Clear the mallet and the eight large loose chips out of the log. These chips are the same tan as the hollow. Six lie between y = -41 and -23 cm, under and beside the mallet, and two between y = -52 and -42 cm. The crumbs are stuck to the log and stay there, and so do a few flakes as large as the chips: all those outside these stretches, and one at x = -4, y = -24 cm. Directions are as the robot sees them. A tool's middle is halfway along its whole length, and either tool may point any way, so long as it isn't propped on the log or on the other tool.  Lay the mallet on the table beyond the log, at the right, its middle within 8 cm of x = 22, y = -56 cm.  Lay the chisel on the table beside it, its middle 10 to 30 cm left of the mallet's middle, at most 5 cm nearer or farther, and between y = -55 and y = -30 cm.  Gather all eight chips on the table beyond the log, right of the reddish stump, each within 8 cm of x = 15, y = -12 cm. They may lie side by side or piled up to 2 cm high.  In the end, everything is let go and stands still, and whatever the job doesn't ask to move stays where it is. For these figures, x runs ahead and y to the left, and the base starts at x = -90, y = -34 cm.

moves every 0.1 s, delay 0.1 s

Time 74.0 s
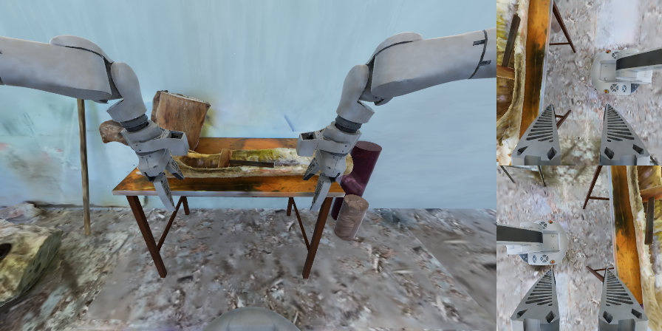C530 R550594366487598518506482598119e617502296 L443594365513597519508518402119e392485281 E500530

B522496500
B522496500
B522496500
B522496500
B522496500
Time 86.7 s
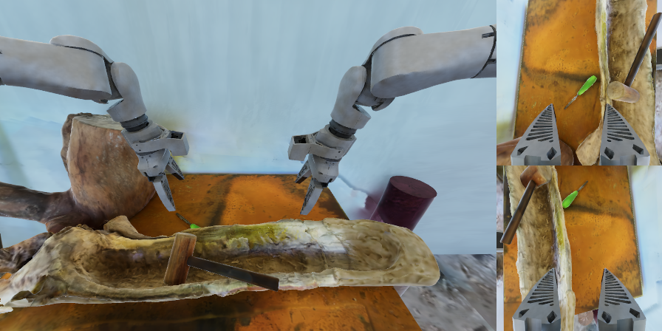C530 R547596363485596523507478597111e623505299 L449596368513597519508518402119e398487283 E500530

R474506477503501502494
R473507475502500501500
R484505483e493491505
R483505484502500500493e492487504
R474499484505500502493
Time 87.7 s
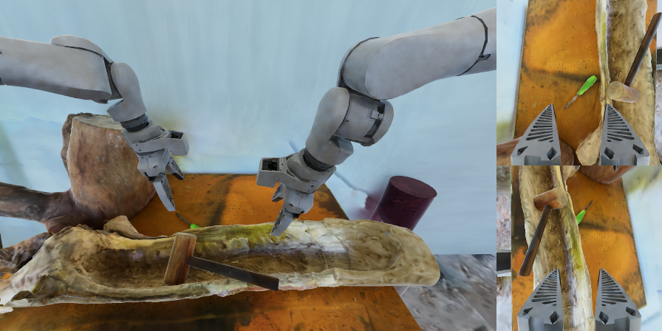C530 R524599345480592533511469594092e613500307 L449596368513597519508518402119e398487283 E500530

R479499487503499501500
R479501485503499501494
R474502481504500502494
R469503477504500502500
R480503484
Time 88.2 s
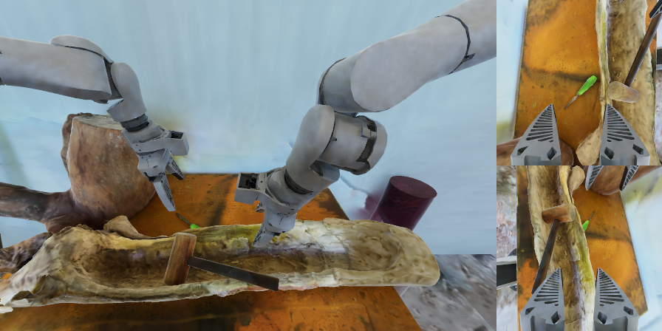C530 R510600335477589540514463592083e601492312 L449596368513597519508518402119e398487283 E500530

R479502484502499501493
R473503481504500502493
R468504477504500502500
R479505483e466481500
R479509486502499501492e463481498
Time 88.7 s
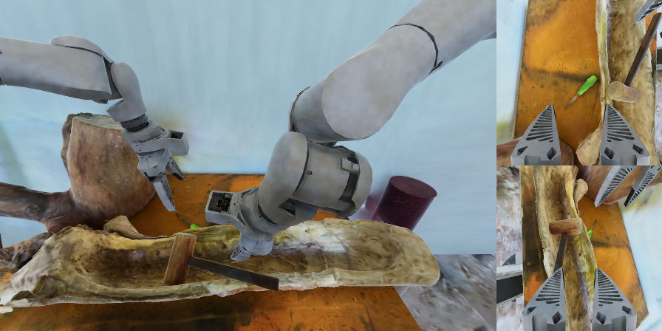C530 R499601328475586544515459590076e587488316 L449596368513597519508518402119e398487283 E500530

R473510487504500502492
R470513484504500502500
R479510487e459491497
R482512491502500501495e462488492
R483511497503501501495
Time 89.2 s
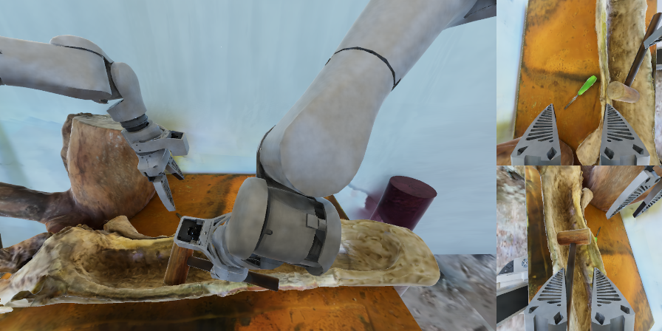C530 R487606322472583548517455588066e568484316 L449596368513597519508518402119e398487283 E500530

R484512496503500501500
R487511495e470494491
R489510496e472488486
R491506500502500500500
R496503500
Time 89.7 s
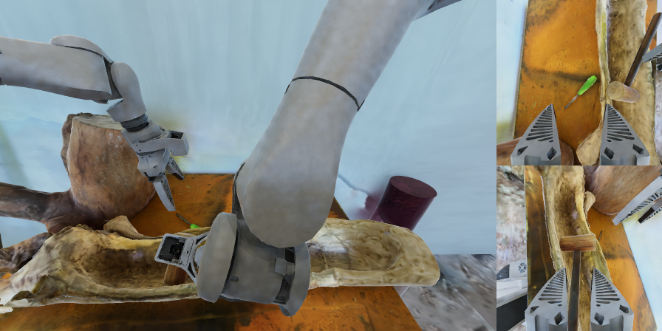C530 R480610320471581551518452586062e554481312 L449596368513597519508518402119e398487283 E500530

R497504499e484488486
R496504499e482485483
R495502502502501501500
R496503501
R497504500e488496491
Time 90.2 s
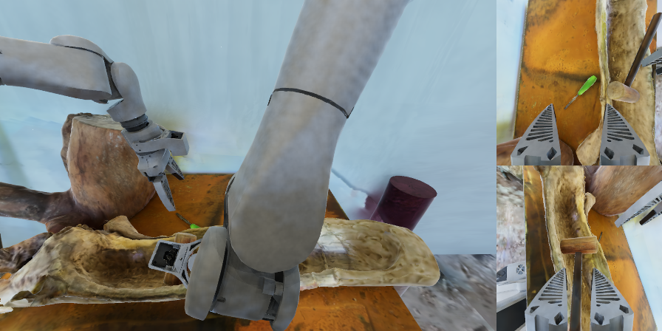C530 R478612320471580553519451585062e547478308 L449596368513597519508518402119e398487283 E500530

R497505500e488494490
R497502501
hold
hold
hold
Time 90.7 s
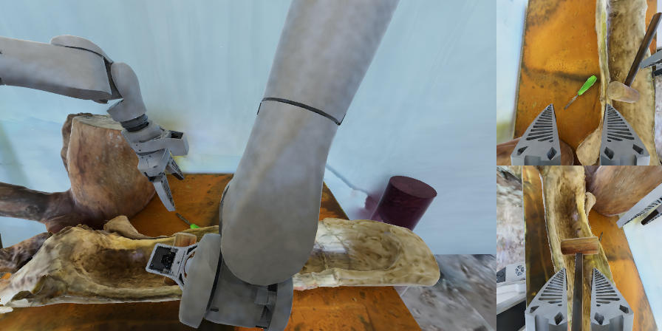C530 R477613320471580553519451585062e543477306 L449596368513597519508518402119e398487283 E500530

hold
R498504502
R497507505
R495514509
R494517510
R494517507
R494514505
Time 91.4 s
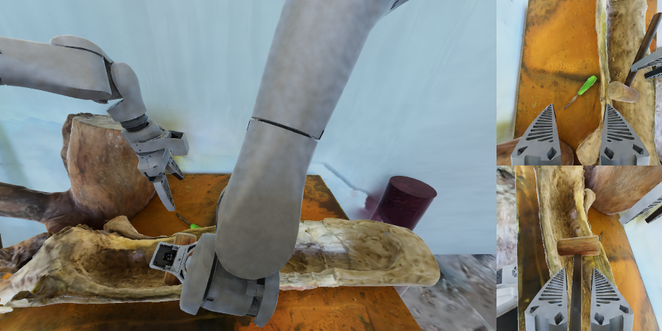C530 R476618324471580553519450585062e541480307 L449596368513597519508518402119e398487283 E500530

R495511504
R496509504
R497508503e502513510
R498507502e504514511
R500507501
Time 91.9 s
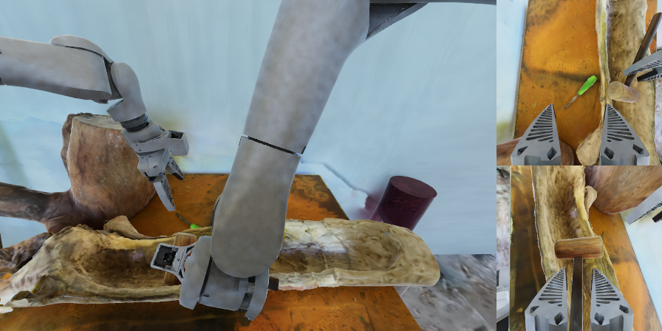C530 R473622327471579553520450585062e539485309 L449596368513597519508518402119e398487283 E500530

R500507501
R500507501
R500507500
R501506499e503510507
R501504498500499499460e504508507
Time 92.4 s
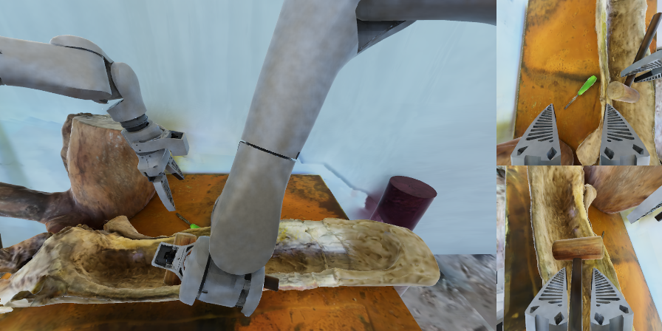C530 R473624329471579554520450584061e540487311 L449596368513597519508518402119e398487283 E500530

R500500500500500500460 B500500500
R500500500500500500460 B500500500
R499498502501500500476
R499499500501499500476
R499499500500500500476
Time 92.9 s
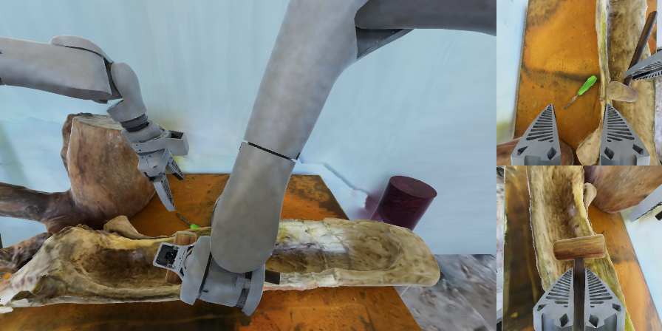C530 R473624329471579554520450584024e541489312 L449596368513597519508518402119e398487283 E500530

hold
hold
hold
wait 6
R500493499
R501487498
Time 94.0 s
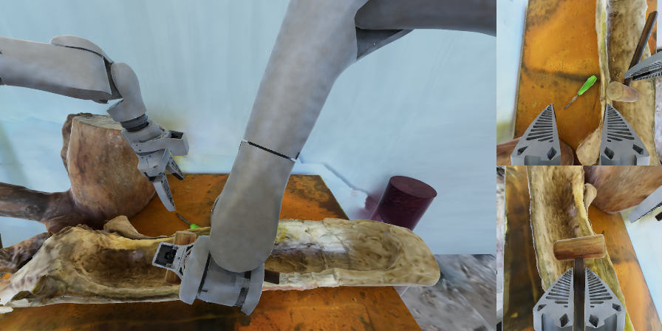C530 R473624328471579554520450584024e542488312 L449596368513597519508518402119e398487283 E500530

R502475499499500501490
R503467499497501502490
R502475501498502502490
R502474503497503503490
R503469501494504505490
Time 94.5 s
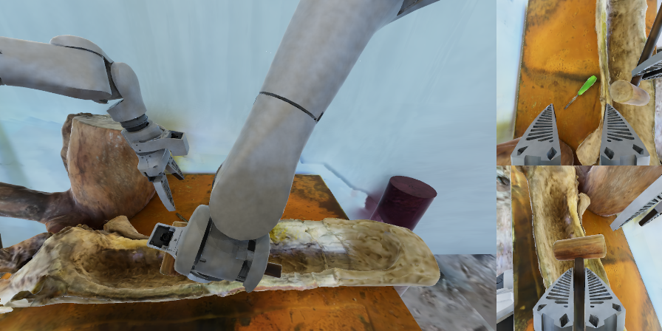C530 R473612327470581551523454586024e550480311 L449596368513597519508518402119e398487283 E500530

R502461504493505507490
R502474504496504504490
R509481512496504504490e530488494
R518482518494505506490e545492495
R521479524494506507490
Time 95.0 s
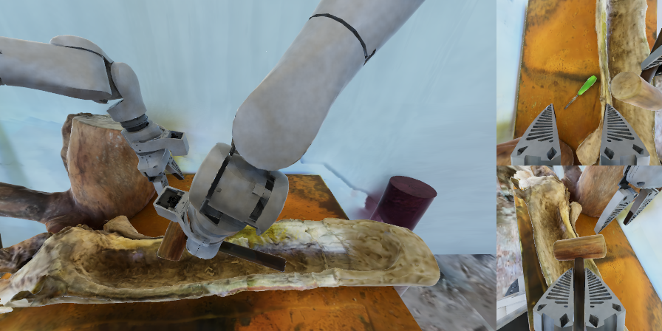C530 R476600330467583545533466588024e565474309 L449596368513597519508518402119e398487283 E500530

R521487524494505506490
R524495526495504505490
R525499527495504505490 Le503496501
R515498517497502504490 Le503495501
R515499518496503504490e529514499 L501498502
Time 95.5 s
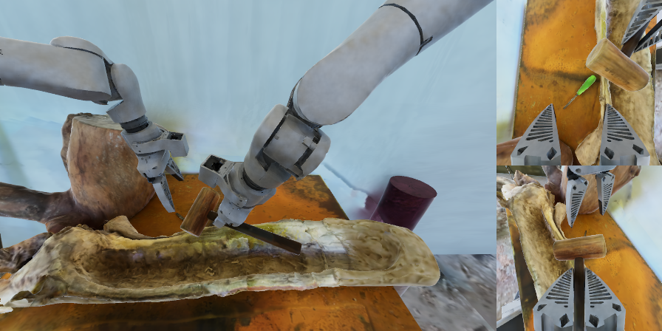C530 R488596343463584540543477588024e589476307 L449596367513597518508518402119e398486283 E500530

R520501522495503504490e534518498
R526502527495504504490
R516500517497503504490
R516499518496503504490
R520500522495503504490
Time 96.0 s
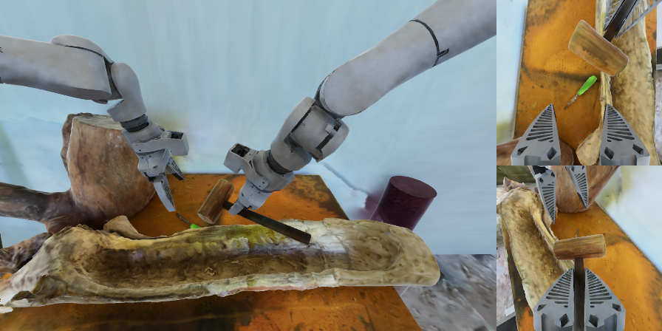C530 R496597352460584536548486587024e601482306 L449597367513597518508518402119e398486283 E500530

R525501529495504504490
R515500518497503504490
R517502517497503504490e517516496 L501501500500502501500
R521504521495503504490 L501503500
R527505527494505504490 L501504500500503500500
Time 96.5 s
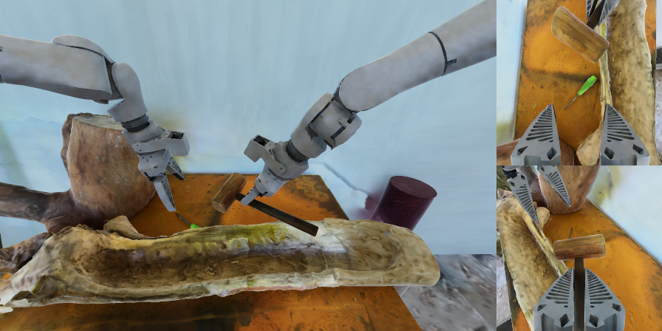C530 R507598364456584531553497584024e611489303 L450597367513597518507518402119e399486284 E500530

R516503517497503503490 L500504500
R516505517497502503490e511515498 L500507500500505501490
R520508520496502504490 L501511500500507501490
R525510526496503504490 L503514499500509501500
R516508515497502502490 L502510499500506500500
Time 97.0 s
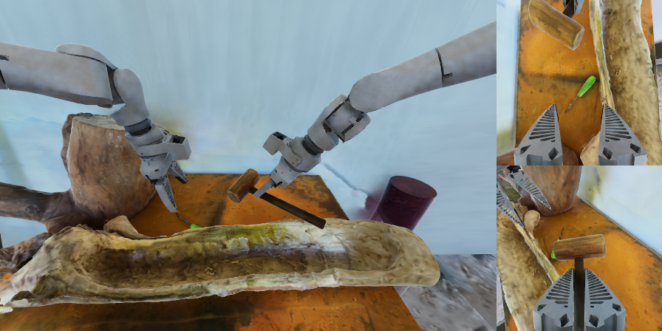C530 R516600374453583529557504582024e616495302 L451600368514597518499518402108e399487285 E500530

R516509515498502501490 L502511499499507500491
R519512519498501502490 L502514500499510501491
R525516524498502502490 L503518499500512501495
R515510515 L502513499500508501500
R514511515498501502490 L502512499500507501490
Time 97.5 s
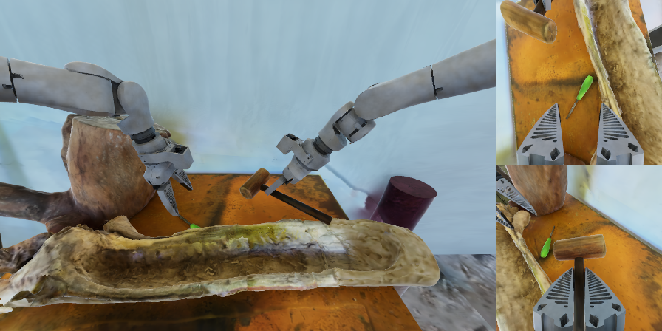C530 R526605384452583527560508580024e618501303 L453605368517597515484518403098e399489287 E500530

R517514519498501503490e502519505 L503514500500509501490
R523518523498501502490e502522506 L504518499500511501500
R514513512 L502513500500508501500
R514513513498501502490 L502513500499508501491
R517514518498501502490 L503515501500510501491
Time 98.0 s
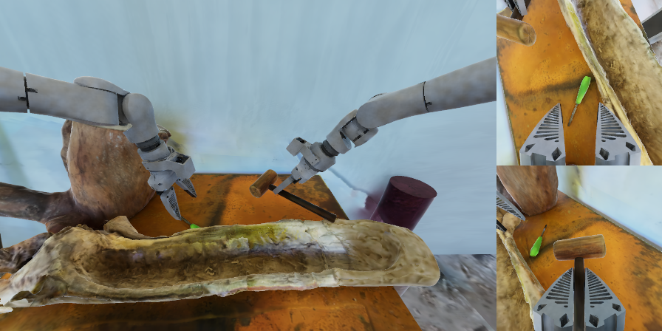C530 R535612393450583526561513578025e618508306 L454611368518598513470518406085e400491290 E500530

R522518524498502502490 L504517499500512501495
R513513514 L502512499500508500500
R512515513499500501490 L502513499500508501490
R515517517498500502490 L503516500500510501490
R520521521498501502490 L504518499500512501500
